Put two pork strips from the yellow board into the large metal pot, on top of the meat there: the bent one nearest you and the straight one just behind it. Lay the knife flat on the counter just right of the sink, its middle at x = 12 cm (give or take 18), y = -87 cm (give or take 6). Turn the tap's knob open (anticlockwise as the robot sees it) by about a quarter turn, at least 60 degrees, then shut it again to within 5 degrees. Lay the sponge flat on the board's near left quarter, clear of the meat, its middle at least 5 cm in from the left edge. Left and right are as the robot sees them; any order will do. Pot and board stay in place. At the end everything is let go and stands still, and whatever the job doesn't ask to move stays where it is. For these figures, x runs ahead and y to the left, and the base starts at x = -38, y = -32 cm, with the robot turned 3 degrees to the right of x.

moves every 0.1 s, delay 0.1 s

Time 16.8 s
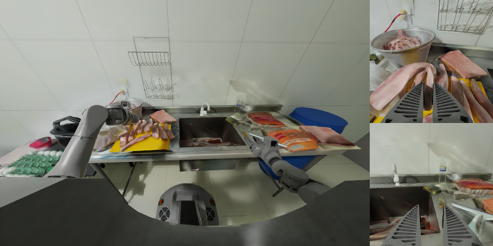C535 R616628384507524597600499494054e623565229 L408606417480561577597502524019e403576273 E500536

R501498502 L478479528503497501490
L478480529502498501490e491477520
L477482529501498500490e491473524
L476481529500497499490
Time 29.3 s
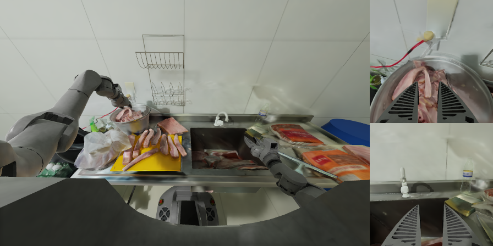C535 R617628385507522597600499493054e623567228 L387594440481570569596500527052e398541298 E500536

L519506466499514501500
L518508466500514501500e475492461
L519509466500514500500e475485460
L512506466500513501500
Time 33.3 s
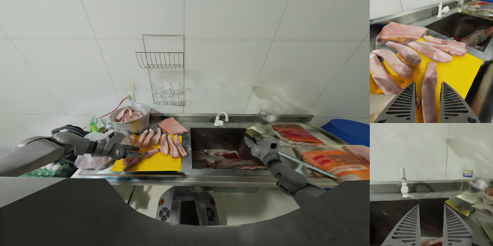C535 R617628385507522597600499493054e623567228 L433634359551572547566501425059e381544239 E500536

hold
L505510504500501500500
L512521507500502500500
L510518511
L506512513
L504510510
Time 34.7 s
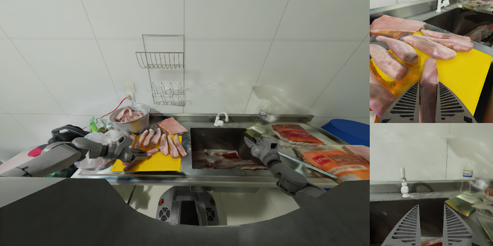C535 R617628385507522597600499493054e623567228 L439646363552572546565501424038e383550246 E500536

L500500500500500500463
L500483500
L500465500
L502457498
L502458498498500500490
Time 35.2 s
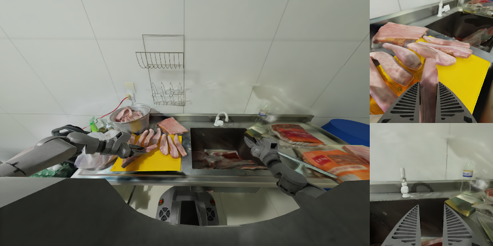C535 R617628385507522597600499493054e623567228 L438636365552571547566503425038e382546245 E500536

L499453504499498500490
L497448509499497501490e497489500
L496447512499496501490
L495442518500495501490
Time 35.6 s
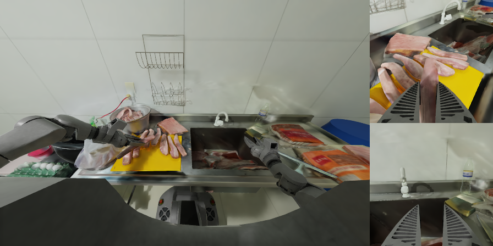C535 R617628385507522597600499493054e623567228 L436616368549573548568503427038e380540244 E500536

L492452522501494501490
L488461525502493502490
L487471528501491502490
L485476530501490503490e501501521
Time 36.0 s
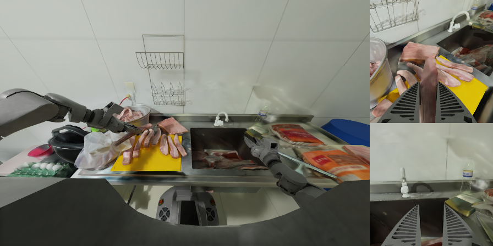C535 R617628385507522597600499493054e623567228 L433600376543573553575504434038e380536249 E500536

L482479533502489503490e502506522
L483480537504489503490
L483485536503489502490
L483488536503488502490
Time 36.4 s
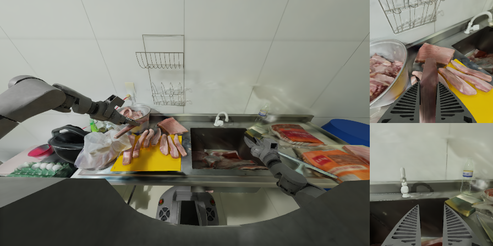C535 R617628385507522597600499493054e623567228 L426596388530575559583509446038e381537258 E500536

L483489536503488502490
L486491535502488501490
L485491536502488502490e507502528
L484491536503488502490e508500528
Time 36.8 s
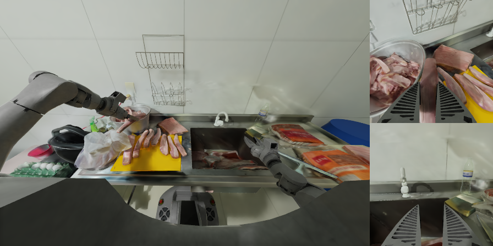C535 R617628385507522597600499493054e623567228 L418596402517575564591514461038e384541268 E500536

L482489536503488502490
L485494534502488502490
L486494535502488502490
L486494535502489502490e514499530
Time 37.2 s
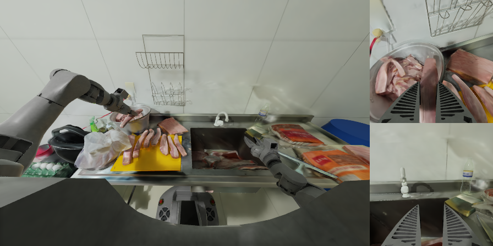C535 R617628385507522597600499493054e623567228 L410595416502573568596519477038e388543280 E500536

L485494535502489502490e514495529
L484492536503488502490
L487494536503489501490
L488496536502489502490
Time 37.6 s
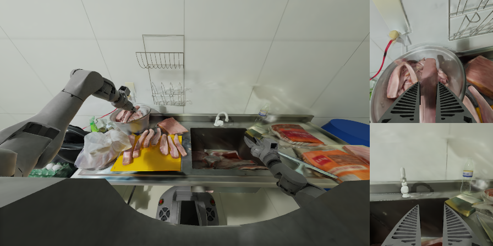C535 R617628385507522597600499493054e623567228 L402595429487572568597523494038e394543292 E500536

L489499533502492501490e515484525
L494500529502495500490e509480519
L488497523502496500490
L493495514
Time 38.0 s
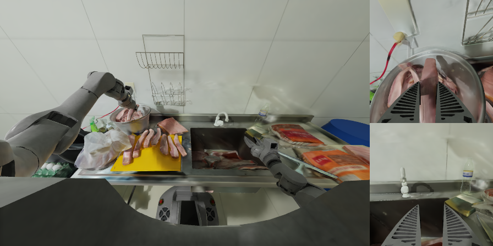C535 R617628385507522597600499493054e623567228 L398597440479571567597526504038e400539301 E500536

L498499512
L498502512
L498502511
L498500510
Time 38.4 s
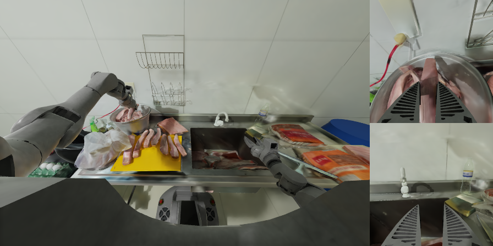C535 R617628385507522597600499493054e623567228 L396598444478571567597526505038e402536304 E500536

L499501508
L499500508e502490504
L499501508e502490504
L495497508
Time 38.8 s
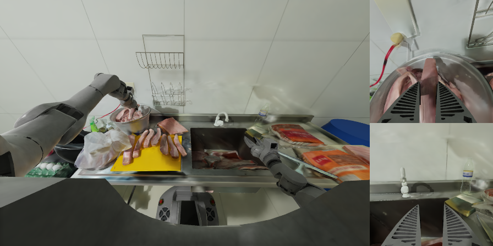C535 R617628385507522597600499493054e623567228 L396600447478571567597526504038e404534306 E500536

L497498506
L499498504
L501498502
L501498501
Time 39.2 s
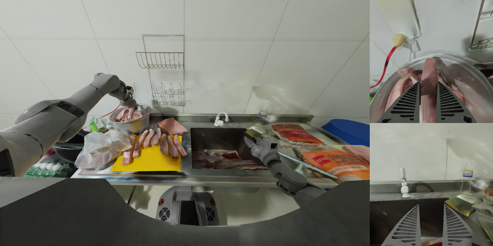C535 R617628385507522597600499493054e623567228 L395600449478570568597525505038e405532307 E500536

hold
hold
hold
L500503501
L500506500
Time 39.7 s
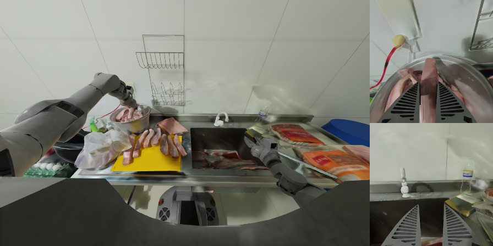C535 R617628385507522597600499493054e623567228 L395600449478570568597525505038e405532307 E500536

L500508499
L500508499
L500507499
L499509499
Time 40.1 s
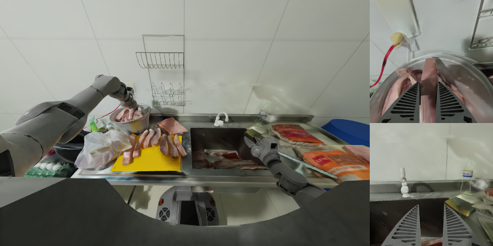C535 R617628385507522597600499493054e623567228 L395602449478570568597525505038e405533307 E500536

L499509499
L499508499
L500509499
L500507499
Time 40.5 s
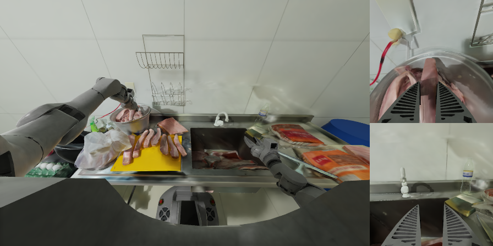C535 R617628385507522597600499493054e623567228 L395605449478570568597525505038e405534307 E500536

L500507499
L500507500
L500508499
L501508499
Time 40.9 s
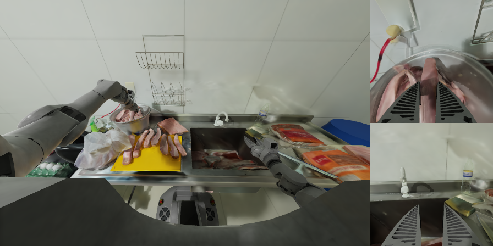C535 R617628385507522597600499493054e623567228 L395607449478570568597525505038e405535307 E500536

L500509499
L500509500
L500509499
L501508499
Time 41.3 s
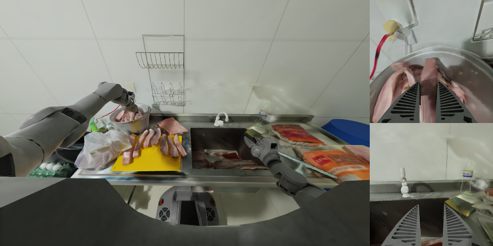C535 R617628385507522597600499493054e623567228 L395610449478570568597525505038e405536307 E500536

L501509499
L500507500
L500507500
L500507500
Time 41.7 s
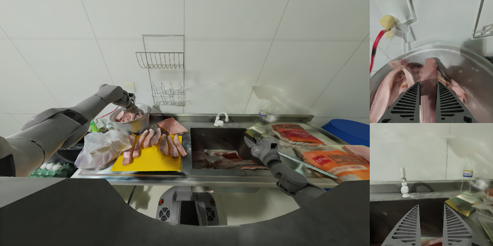C535 R617628385507522597600499493054e623567228 L395612449478570568597525505038e406537307 E500536

L501508499
L500509499
L500509499
L500500500
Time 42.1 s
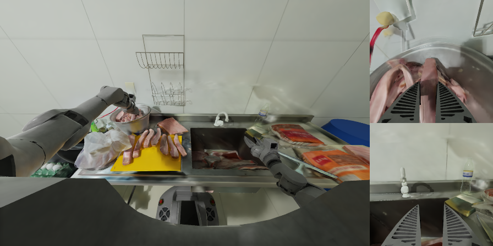C535 R617628385507522597600499493054e623567228 L395614449478570568597525505038e406538307 E500536

L500500500
hold
hold
hold
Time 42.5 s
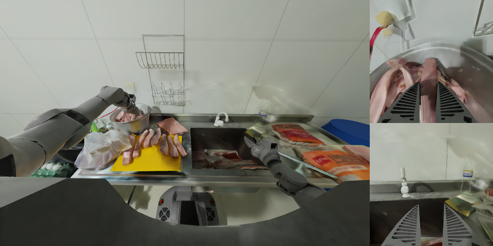C535 R617628385507522597600499493054e623567228 L395614449478570568597525505037e406537307 E500536

hold
L502501500500500500514
L505502500501500500514
L504484492501500500513
L502467485500500500505
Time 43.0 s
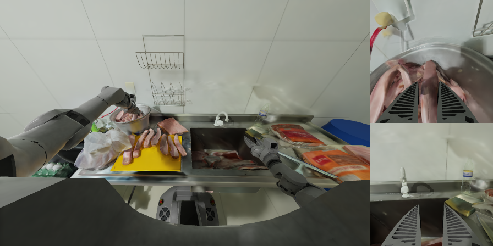C535 R617628385507522597600499493054e623567228 L396613449478569569597525505048e406538306 E500536

L497462477499500499500
L498466474
L498475471500502498530
L500482469500503497530
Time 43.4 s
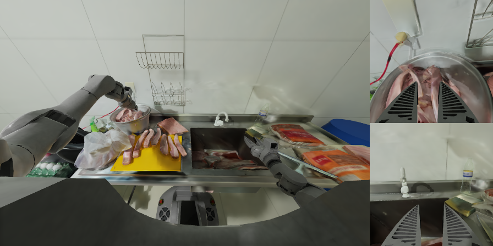C535 R617628385507522597600499493054e623567228 L397597442480569570597523505057e399537300 E500536

L498490464499502496517
L500494463499502496500
L501498461500503496500e476491462
L501500460500503496500e476485458
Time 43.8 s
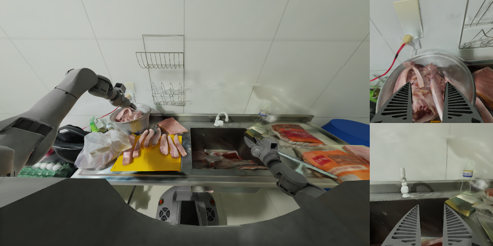C535 R617628385507522597600499493054e623567228 L399591429488569571599516502079e391538288 E500536

L492495462501502496500
L496497462500503496500
L500502464499503496500
L501503469499502496500
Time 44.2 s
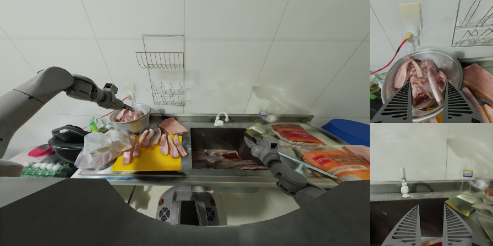C535 R617628385507522597600499493054e623567228 L398586415495568573600509498079e383533272 E500536

L502505474499502497500
L502508483
L504508485498501498500
L504501487499501497500
